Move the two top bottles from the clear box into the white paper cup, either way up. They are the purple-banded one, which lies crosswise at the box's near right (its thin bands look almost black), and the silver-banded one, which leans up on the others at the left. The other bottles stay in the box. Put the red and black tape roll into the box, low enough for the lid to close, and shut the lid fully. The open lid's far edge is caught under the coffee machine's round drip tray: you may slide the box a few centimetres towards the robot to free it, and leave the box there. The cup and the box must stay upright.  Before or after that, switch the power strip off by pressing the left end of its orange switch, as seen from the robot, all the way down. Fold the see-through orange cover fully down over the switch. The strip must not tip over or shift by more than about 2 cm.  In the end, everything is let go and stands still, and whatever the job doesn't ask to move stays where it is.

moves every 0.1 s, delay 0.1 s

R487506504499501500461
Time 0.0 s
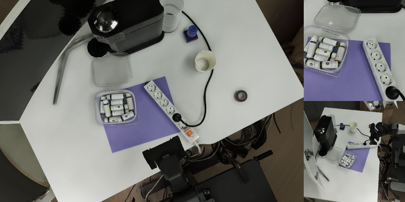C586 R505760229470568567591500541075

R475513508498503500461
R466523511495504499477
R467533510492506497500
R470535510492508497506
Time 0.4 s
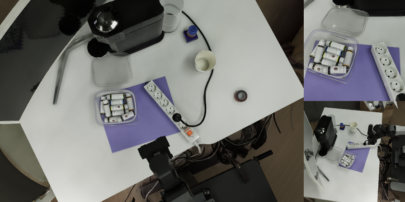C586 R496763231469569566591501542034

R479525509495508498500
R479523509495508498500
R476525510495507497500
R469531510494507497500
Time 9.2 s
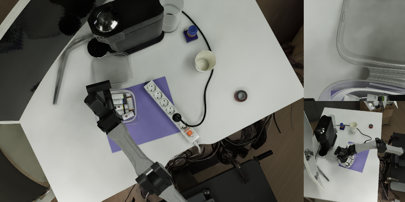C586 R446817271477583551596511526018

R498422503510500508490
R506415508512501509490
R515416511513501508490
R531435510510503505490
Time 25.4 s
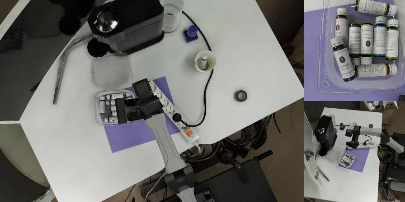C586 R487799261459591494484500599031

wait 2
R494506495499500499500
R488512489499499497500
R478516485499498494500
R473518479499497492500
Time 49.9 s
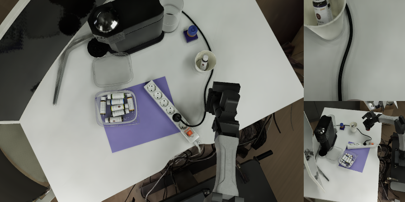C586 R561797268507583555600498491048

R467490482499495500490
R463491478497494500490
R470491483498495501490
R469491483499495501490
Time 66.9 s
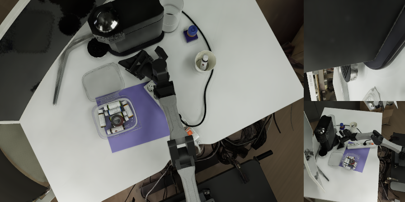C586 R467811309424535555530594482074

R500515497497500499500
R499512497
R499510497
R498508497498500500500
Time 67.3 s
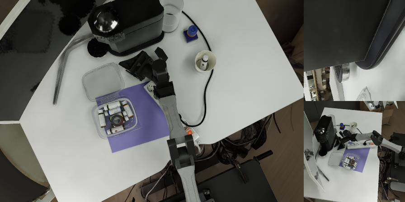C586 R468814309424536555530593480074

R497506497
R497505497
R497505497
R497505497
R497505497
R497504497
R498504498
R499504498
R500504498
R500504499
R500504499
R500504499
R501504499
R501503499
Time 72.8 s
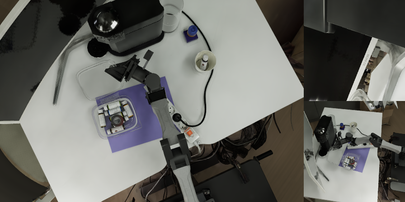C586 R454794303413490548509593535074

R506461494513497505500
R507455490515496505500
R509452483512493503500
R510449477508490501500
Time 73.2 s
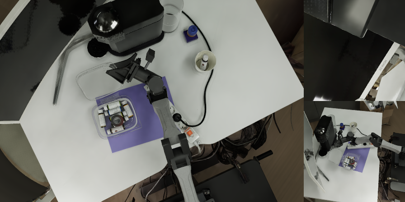C586 R456786301412479544503587548074

R512451469501487497500
R513454463497485495500
R514463457493486491500
R514474454489487488500
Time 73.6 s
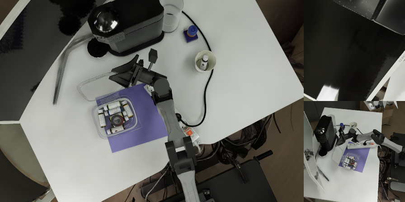C586 R460776294408482534500588547074

R514486451488490485500
R513492449490492484500
R510500450494497482500
R506504453499501481500
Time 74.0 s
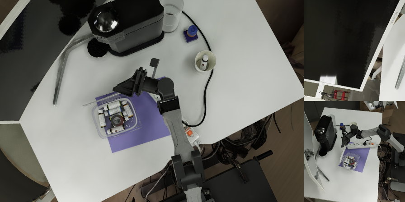C586 R464775280404505527512597523074

R502501468506502486500
R504505475510504485500
R506514472508507481500
R506515475507506483500
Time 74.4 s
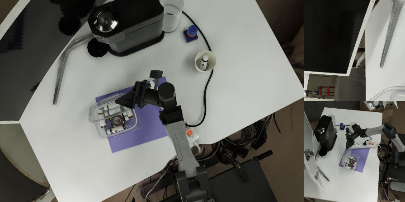C586 R467778268406522527528595517074

R516508481511504484500
R527504483512502484500
R536504480513500484500
R533501486514500487500
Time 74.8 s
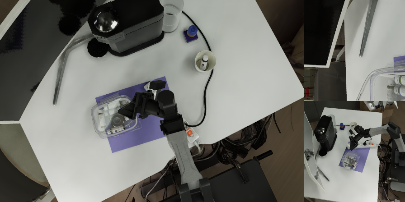C586 R472782260411536529542589519074

R535502485514499486500
R536504479512497484500
R538506475513496483500
R530503483513497487500
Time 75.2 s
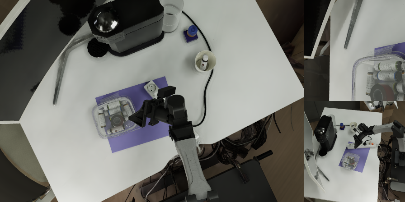C586 R483783254416545530553581525074

R531503483513496486500
R534506478511496484500
R540508474512496483500
R532505482512496486500
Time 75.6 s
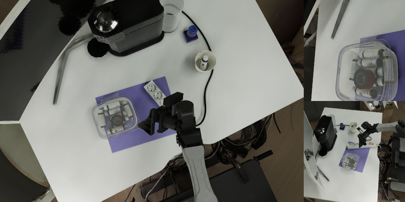C586 R494784247422554531562571534074

R532506481512496485500
R535508477511495484500
R541509472510495482500
R533507481510496485500
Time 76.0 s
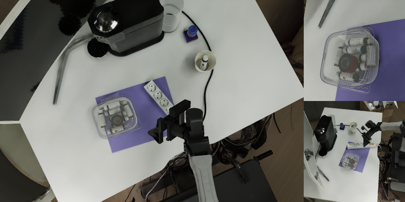C586 R502785241426560532568562540074

R532507481511495484500
R535509476510495483500
R541511472509495482500
R533508480508496485500
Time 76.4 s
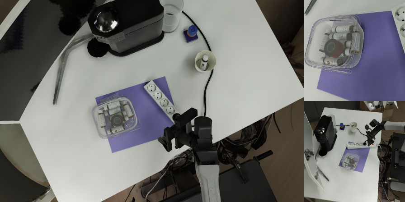C586 R512786235433566534573549547074

R533510480508495484500
R536512476508494483500
R542514472508494482500
R544518479510494480500
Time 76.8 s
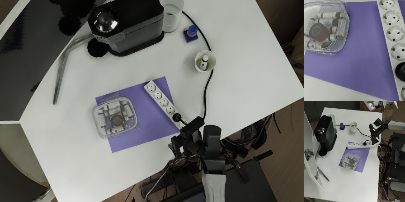C586 R522788230441572537577537552074

R542522484510493479500
R538525487508493480500
R532524493507494483500
R526522496506495485500
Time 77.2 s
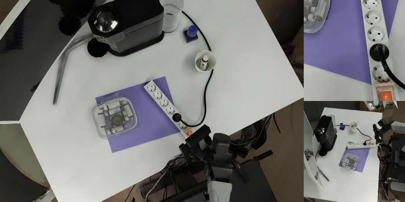C586 R534793226451577542579519558074

R520519496504496487500
R516518494502496489500
R514517494501497491500
R513517494500498492500
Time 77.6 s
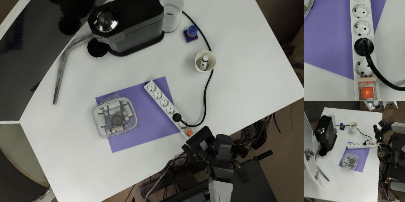C586 R539797228457578545578507562074

R511517493499498493500
R510518492498498494500
R510519492497499494500
R509519491497499494500
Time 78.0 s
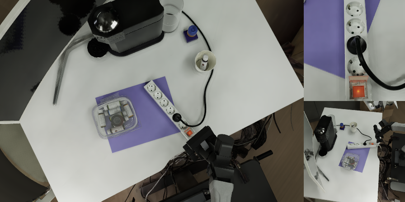C586 R542798229460579547578502563074

R507516490497499495500
R505514490497499496500
R504512490497499497500
R504512490497500497500
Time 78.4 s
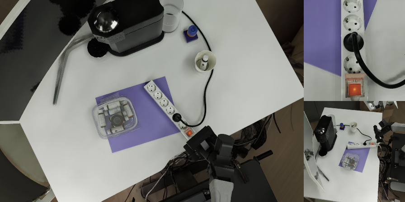C586 R543800229461579547577500564074

R503512490496500497500
R503512490496500497500
R502509492497500498500
R501506494
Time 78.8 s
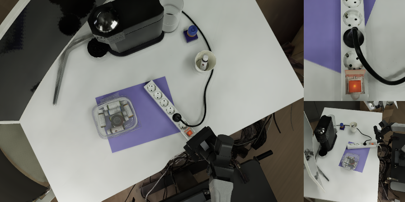C586 R544801228463580546577499563074

R501503497
hold
hold
hold
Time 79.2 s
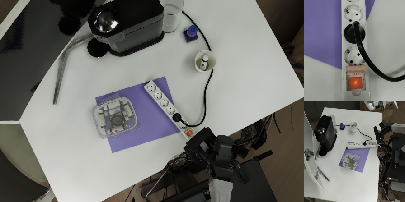C586 R544802227463581545577499564074

R497501500499500500460
R494503501499500501460
R493503502499500501460
R493503503500500501463
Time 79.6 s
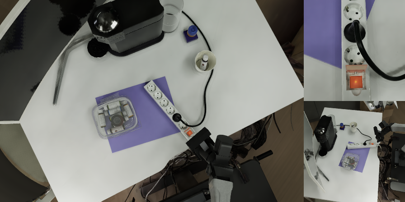C586 R544803227463582544577500564015

R492504505501500501485
R493504505
R492505505
R492505506
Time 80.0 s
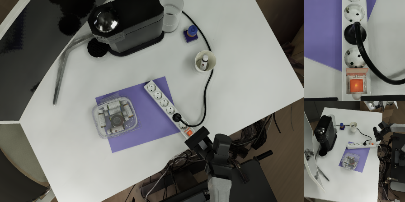C586 R543805228463581545577499564000

R492504505
R493505505
R493505506
R493505505
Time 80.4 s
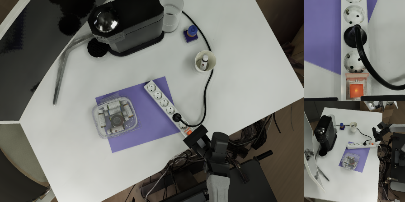C586 R542806230463581545577499564000

R492504505500500500500
R492504506
R492504505
R493505505
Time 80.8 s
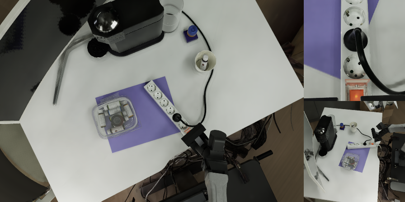C586 R541808231463582545576499564000

R493505506
R492505505501501501500
R492505505
R492504505
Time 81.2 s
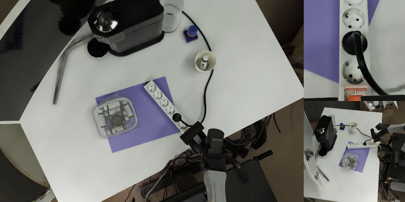C586 R540810233464581546577498564000

R492504505
R492505505
R492504506
R493504506501500500500
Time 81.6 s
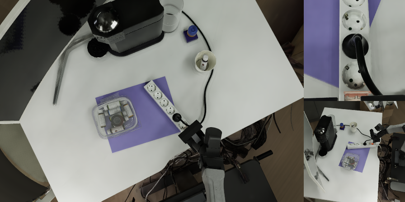C586 R538812234464581546577498564000

R493505504500500500500
R493506503
R494507501498500501500
R495506500
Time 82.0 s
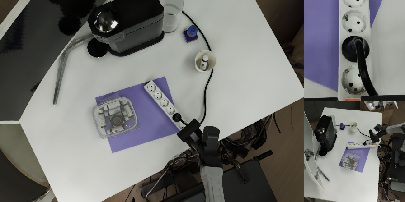C586 R538814235464582545576498565000

R495504500
R495502501499501501500
R495502501
R495503501
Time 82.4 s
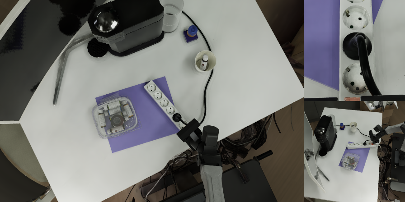C586 R537815234464582544577499564000

R495503500499500501500
R495504500
R495505500498500501500
R495506499
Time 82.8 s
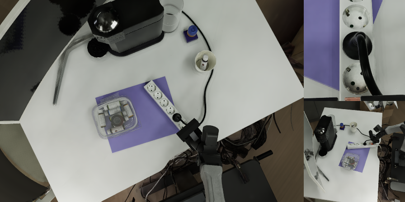C586 R537816234464583543577500564000

R496505499498500501500
R495506499
R495507499497500501500
R495508498497500501500
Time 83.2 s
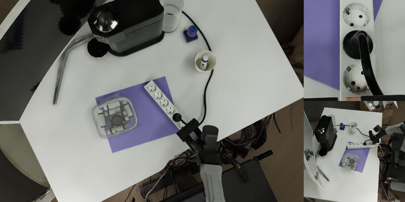C586 R537816234464583543577500564000

R500500500500500500500
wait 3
R496492502502501500500
R494484505505502500500
R495473508509509499500
R497463512513516498500
R492460517515521497500
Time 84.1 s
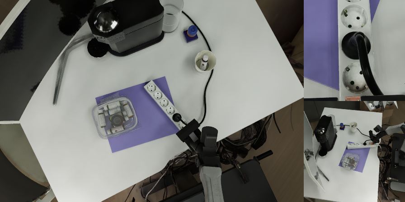C586 R537814235467582547579496561000

R488464517515524498500
R481484513511522499500
R480501510507520499500
R492514503503515499500
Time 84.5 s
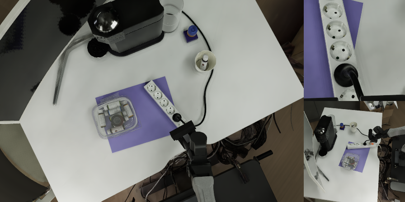C586 R532805241480574565588484545000

R504522499500511499500
R510518491499506500500
R509507489501503502500
R510504487
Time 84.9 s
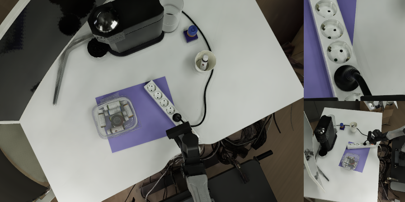C586 R531810241487572568591481537000

R510506485
R506504490
R502499495503498502500
R500497498503498502500
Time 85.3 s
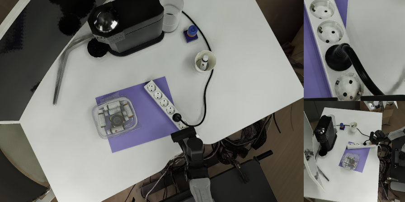C586 R535814236489574567592482535000

R501499497502498502500
R500498497
R499497498
R499489499504499501500
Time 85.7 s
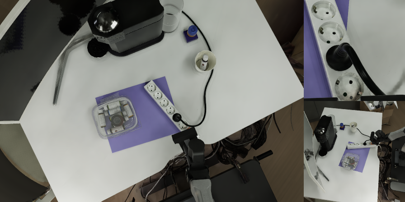C586 R535814236487572568592483536000

R499481501506499501500
R506470498504495503500
R512460498502491504500
R513460497500488506500
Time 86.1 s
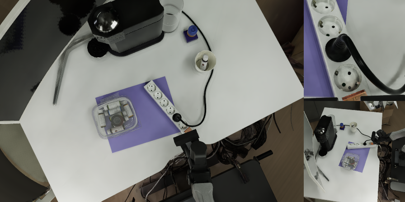C586 R538813231487575565592484536000

R507460503502485506500
R503466503503485506500
R498473506505487505500
R498475507505489504500
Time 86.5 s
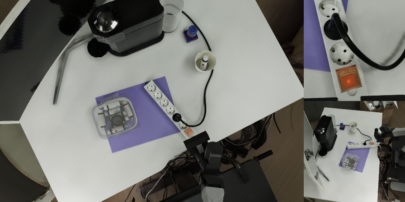C586 R544808226479580556590493544000

R498475507505490504500
R500475507505491504500
R501476508505492503500
R501477509505493503500
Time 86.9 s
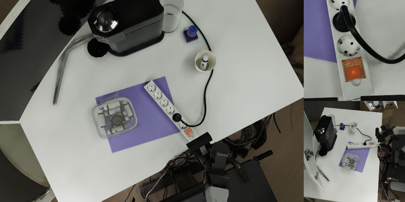C586 R545806223472582550587498550000

R501478509505493503500
R501480508504494503500
R500482509505494502500
R499484511506496502500
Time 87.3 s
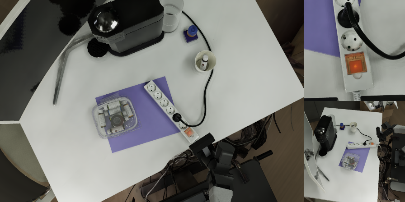C586 R546804221469582547584501554000

R498485512506497502500
R498486511505498502500
R498486511505498502500
R498486512505498502500
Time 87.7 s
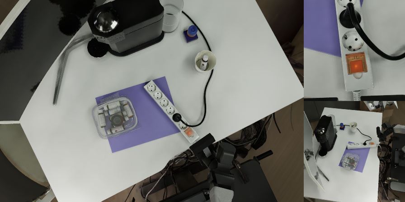C586 R546804221467582547583501555000

R498489510504498501500
R498493505
R499497501
hold
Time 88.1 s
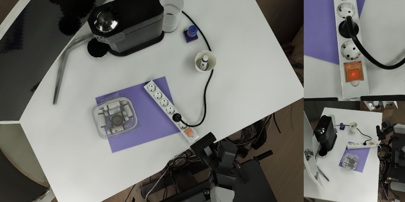C586 R546801224466580550583500556000

hold
hold
R500494502503500499540
R501489502505500499540
R501483503507500498540
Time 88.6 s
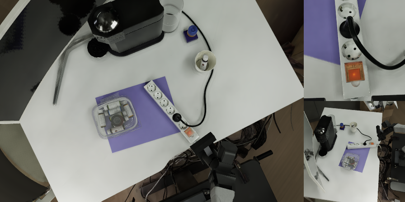C586 R546800224466580550582500557020

R501478504509500498540
R501478504509501497525
R501478503509501497513
R501484502507501498500
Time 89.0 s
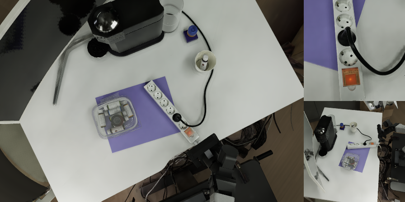C586 R546795225467576556582494557075

R501491501504501499500
R501497501
R501498501
R501498501
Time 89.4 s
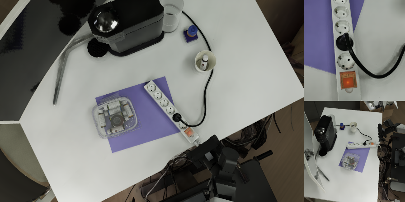C586 R546792225468574559582491556075

R501498501
R501498501
hold
hold
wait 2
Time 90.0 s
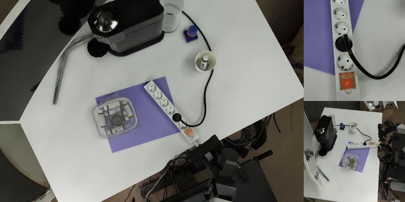C586 R546791225468574560582490556075

hold
hold
hold
hold
